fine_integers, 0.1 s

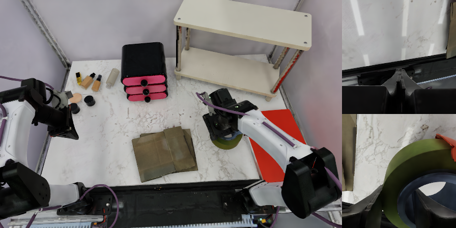R 244 -199 98, 30 13 -94, 37 -93 -1, 37. L 213 325 178, 17 -26 -95, 9 -96 28, 0. Camera -101 -35 858, 51 2 -86, 0 -100 -2
24448,-19863,9762,-29732,-5627,-5044,3740,21264,32520,17772,28532,1684,2234,0

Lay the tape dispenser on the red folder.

25152,-24375,10527,-29758,-5590,-5422,0,21262,32514,17800,28532,1677,2255,0
